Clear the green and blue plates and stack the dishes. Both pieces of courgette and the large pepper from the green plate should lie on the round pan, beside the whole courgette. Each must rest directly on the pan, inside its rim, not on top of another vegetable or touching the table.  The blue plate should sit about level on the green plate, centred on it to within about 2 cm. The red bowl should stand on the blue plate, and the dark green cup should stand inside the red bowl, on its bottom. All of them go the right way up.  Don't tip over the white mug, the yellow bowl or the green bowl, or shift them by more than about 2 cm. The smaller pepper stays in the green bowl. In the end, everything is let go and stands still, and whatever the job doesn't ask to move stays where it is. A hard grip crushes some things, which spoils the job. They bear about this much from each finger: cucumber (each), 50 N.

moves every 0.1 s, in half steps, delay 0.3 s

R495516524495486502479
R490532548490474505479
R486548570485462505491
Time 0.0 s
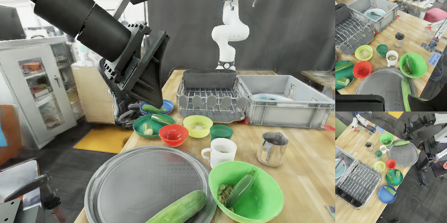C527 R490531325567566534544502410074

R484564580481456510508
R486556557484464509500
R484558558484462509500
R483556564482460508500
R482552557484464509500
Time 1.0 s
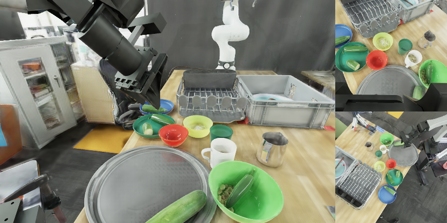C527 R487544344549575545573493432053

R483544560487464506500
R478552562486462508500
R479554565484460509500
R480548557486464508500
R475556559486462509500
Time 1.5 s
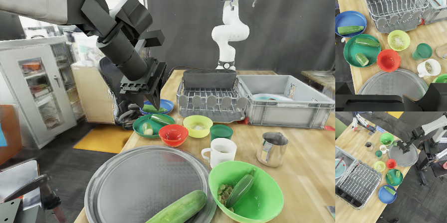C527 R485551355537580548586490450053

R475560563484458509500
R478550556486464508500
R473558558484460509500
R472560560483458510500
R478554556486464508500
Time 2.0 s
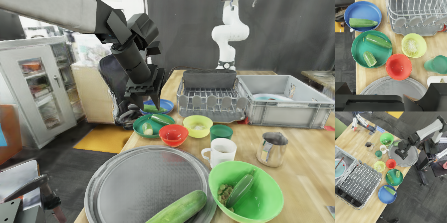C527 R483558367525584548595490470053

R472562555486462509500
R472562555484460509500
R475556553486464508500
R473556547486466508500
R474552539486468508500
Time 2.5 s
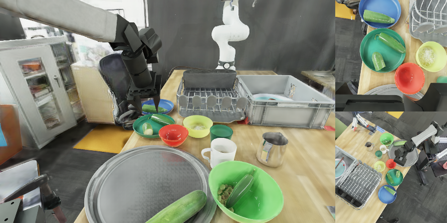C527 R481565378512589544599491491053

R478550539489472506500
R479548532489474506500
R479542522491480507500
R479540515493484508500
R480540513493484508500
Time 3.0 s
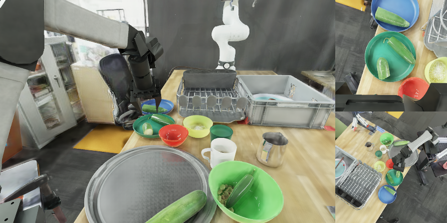C527 R479571386503592540599493508053

R478544513491484507500
R478548513490484509500
R476548512490484509500
R478546513491486507500
R477540508493488508500
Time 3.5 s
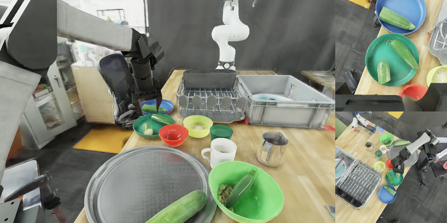C527 R479573389500592538599494515053

R478534506493490508500
R480532503493492508500
R480530503493492506500
R478532502493494506500
R478532500493494508500
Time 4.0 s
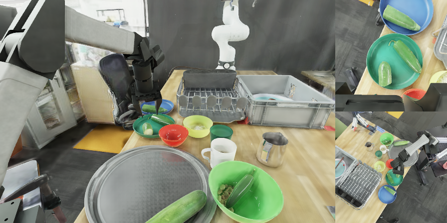C527 R479576391498593537598495519053

R481530499493494506500
R489520500496496505500
R496508500
hold
hold
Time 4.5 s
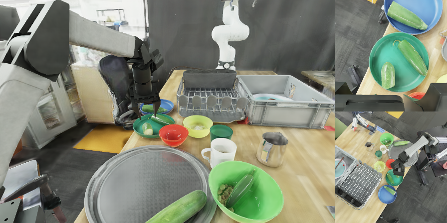C527 R476579391494594534597498522053

hold
R498518506
R495536513
R491554518497498501500
R485568511491500505500
R486556503491500505500
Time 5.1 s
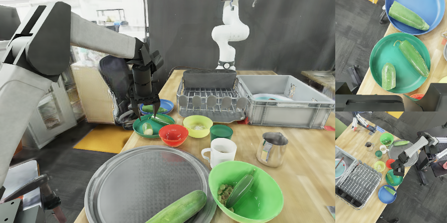C527 R476580392494593535597497523053

R493544508
R499530513
R497530512
R495532507
R496530505
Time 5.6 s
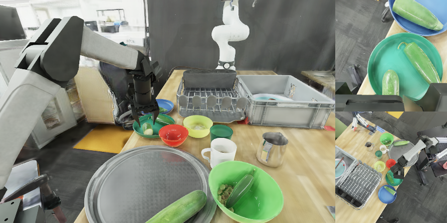C527 R474590395492594533597499525053

R497528503497502501500
R497526501
R499522504
R498522506
R499522504
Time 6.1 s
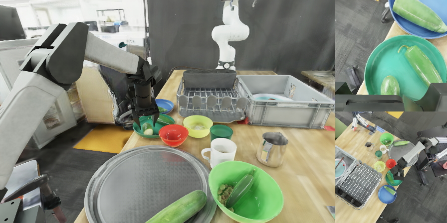C527 R474594397492594533596499526053

R499518502
R500512500
R500508500
R502508501
R500508500
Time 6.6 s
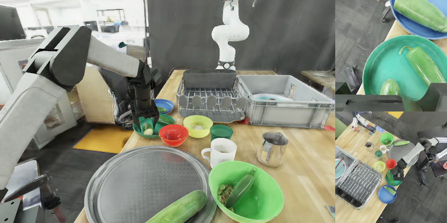C527 R474597398492594533596499527053

R502508501
R500506500
hold
hold
hold
hold
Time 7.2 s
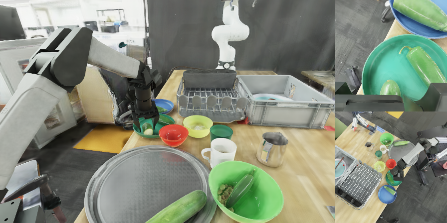C527 R473597398492594533597500526053

hold
R503502497499500497493
R501502496498500499493
R501502496498500499487
R499500497498500499487
R499502497498500499487
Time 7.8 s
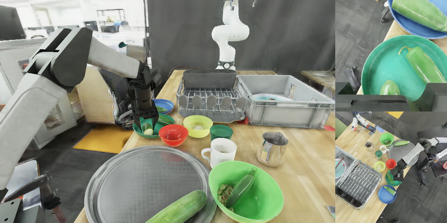C527 R474597398492594533597499525045

R499500497500500500487
R499500497499500502487
R499500497499500502487
R499500497499500502493
R499500497500500500493
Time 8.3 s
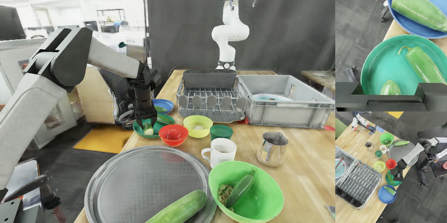C527 R474597398493594533597499525032

R502488501503500499493
R503478503505500498490
R502468505505500498490
R502460505508500497490
R503442508510500495490
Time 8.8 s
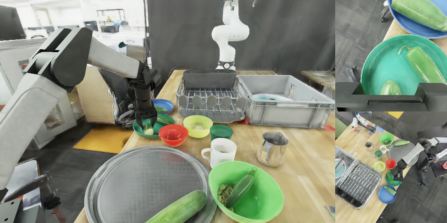C527 R474597398493594533597499525031

R505426509511500494490
R506400511516500491490
R509376516522500487490
R523364492520496488490
R533366459514492492490
R542392437509490495490
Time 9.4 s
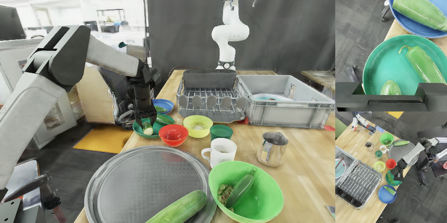C527 R474594398493594533597498525031

R556416430510488495490
R557432421509488495490
R536444446509488495490
R531454450509486495490
R535460445510486495490
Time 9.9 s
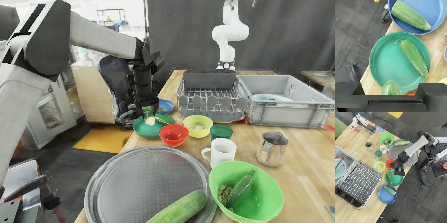C527 R478579388493594534596497528031

R536462430508484497490
R535460445510488495490
R539460444509488495490
R539464440509486495490
R540468432509484495490
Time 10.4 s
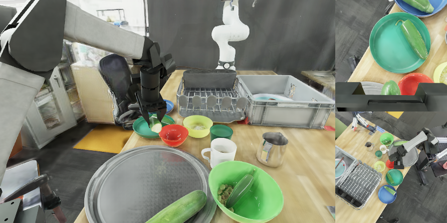C527 R484579375489595531594500533031

R533466449511486494490
R536468446509486493490
R536470441509486493490
R538476431509484495490
R532472446509488493490
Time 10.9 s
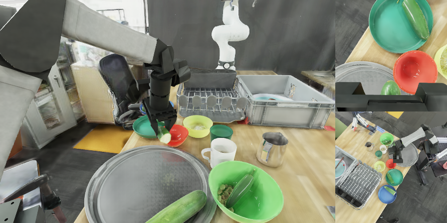C527 R491581362486595529593502538031

R530492456509488493490
R527510463507488492490
R527522465507488492490
R522528476507490494490
R517532483506494496490
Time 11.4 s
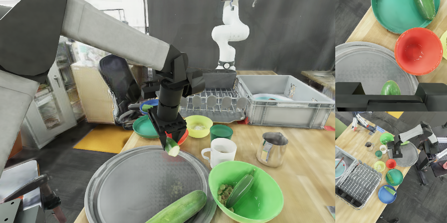C527 R496584351483595527590504542031

R510534491505496498490
R503536493
R501526492
R505520493
R506516496
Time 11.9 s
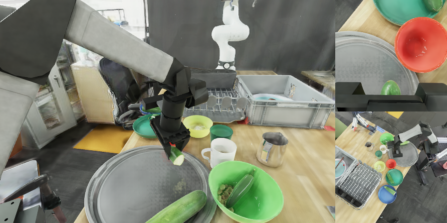C527 R499590348485595528588500547031

R506518496
R503520493
R503520493
R502518494
R504512495
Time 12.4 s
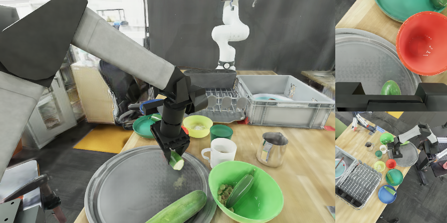C527 R499595348485595528588500547031

R504508495
R504504495
R504502495
R504502495
R506502496
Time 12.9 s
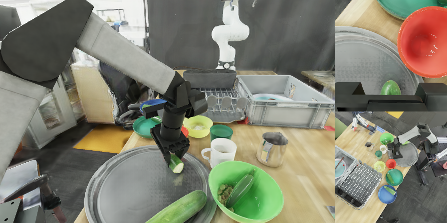C527 R499597348485595528588501547031

R504500495
R503500497
hold
hold
hold
hold
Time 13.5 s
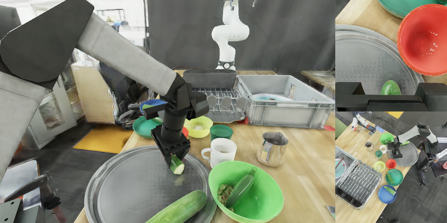C527 R499598347484594529588500547031

R500498500500500500523
R500498500500500500523
R500498500500500500517
hold
hold
hold
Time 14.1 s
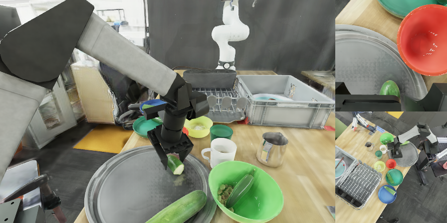C527 R499598347484594529588500547055

hold
R504488501501500496500
R507476503503500493500
R507470503503500493500
R509464504505500493500
R512452503506500491500
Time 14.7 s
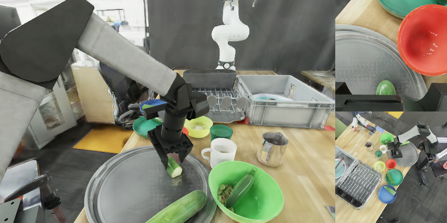C527 R499598347484594529588500547054

R512442503506500490500
R514428501507502488500
R514422501508502486500
R506412533507496483500
R497406563507492481500
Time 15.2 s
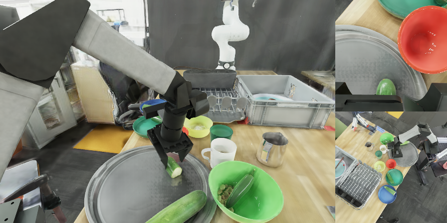C527 R499595347485594530588499547054

R496414587506488479500
R495418606508486475500
R494426603508488475500
R500438571504494478500
R503448570504496478500
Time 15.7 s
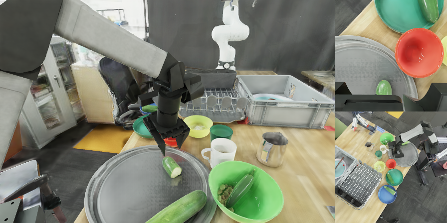C527 R498586353488594531586494551054

R503454581505494476500
R498456598506492474500
R498466581505492481500
R495482578502494484500
R495496578500494485500
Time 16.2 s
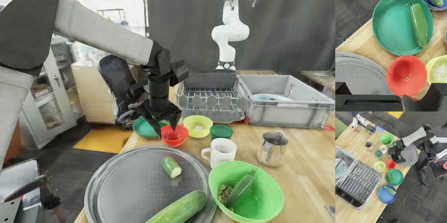C527 R495580368495594533580484558054

R492498591500492483500
R489494577501494486500
R490490580502494484500
R496490582503494482500
R495492590503492482500
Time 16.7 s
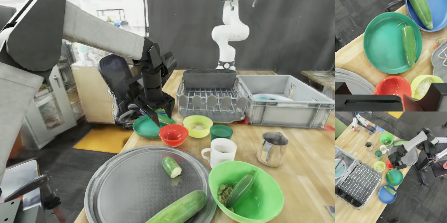C527 R492578383499594535573477564054

R491494567501494486500
R492496559501496487500
R497494552501498487500
R497494552501498487500
R491496546500496489500
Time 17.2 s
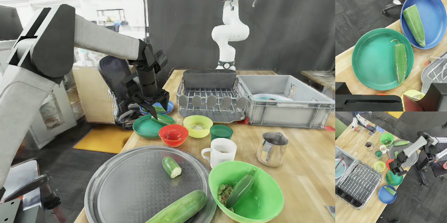C527 R490579397503593537566471569054

R490496537499498491500
R494498532501498492500
R497500529501500492500
R497504529501498492500
R496504533501498492500
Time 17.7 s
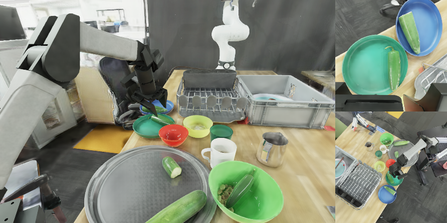C527 R489579403506592537563467571054

R494502536501498492500
R494500536501498492500
R495496528503498493500
R496494522502498494500
R497494518502500494500
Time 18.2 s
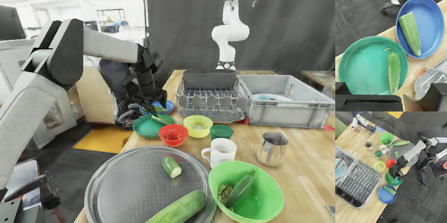C527 R489581406507593537562467571054

R497494518500500494500
R497494518500500494500
R497494518500500494500
R495496513
R496498509
hold
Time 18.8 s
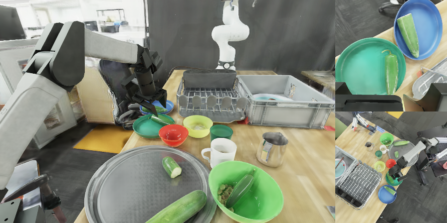C527 R489581407508592537561466571054

hold
hold
hold
hold
R500518506501500503493
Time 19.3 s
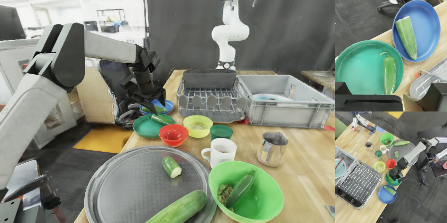C527 R488581409510592538559464572054

R501534513502500501493
R503552520
R499556523
R497540518
R496528520
R502516522
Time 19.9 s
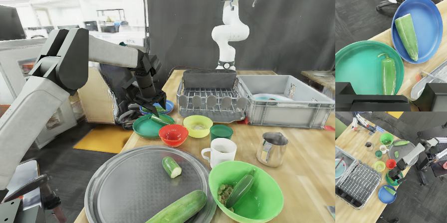C527 R489586411511592538560464571047

R504514523
R502518518
R500520515
R499518514
R499510513
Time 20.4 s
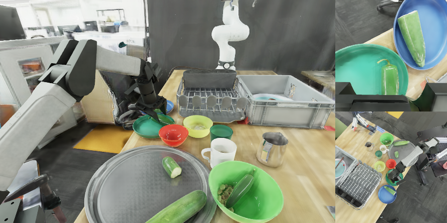C527 R489593414510592537560465571047

R501508513
R500508515
R501510513
R500508511
R499504508
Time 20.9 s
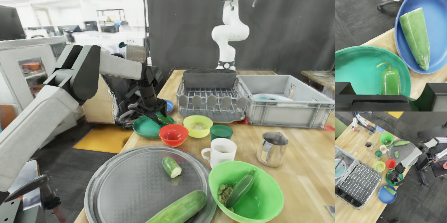C527 R489597415510592537560465572047

R499502508
R498502506
R498502506
R498502506
R497502503
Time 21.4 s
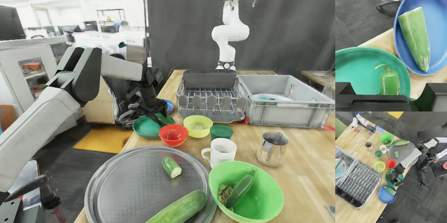C527 R490598416510592537560464571047

hold
hold
hold
hold
hold
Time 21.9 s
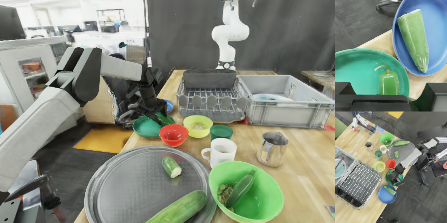C527 R489597417510592538560463571047

R499504497497500501493
R499502497497500501493
R500502500499500502487
R500498500500500500487
R500498500500500500487
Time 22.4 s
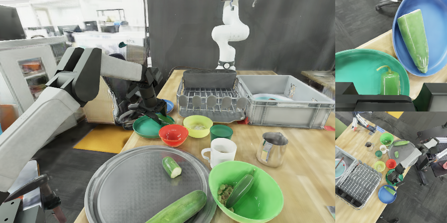C527 R489598417510592538560464571040

R501498498500500500487
R500498500500500500493
R500498500500500500487
R500498500500500500493
R500498500500498500493
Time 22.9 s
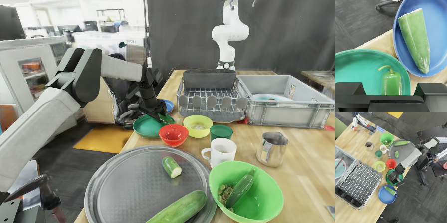C527 R489598417510592538560464571030

R501486503503500499493
R504474506503500497490
R503464503
R502456505505498498490
R502442505508498497490
